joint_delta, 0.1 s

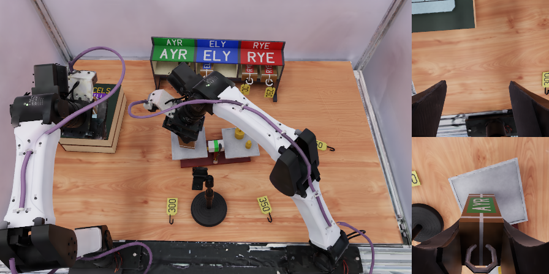R joints 48 129 131 -68 -16 -29, 313 84 164, 7 46 -89, 99 -17 -1, 36. L joints 7 73 81 -69 7 12, 268 329 247, 51 -5 -86, -12 -99 -1, 74. Camera -164 16 965, 50 1 -86, 2 -100 0

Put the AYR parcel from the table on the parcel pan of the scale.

R499494489513493490487 L500500500500500500499
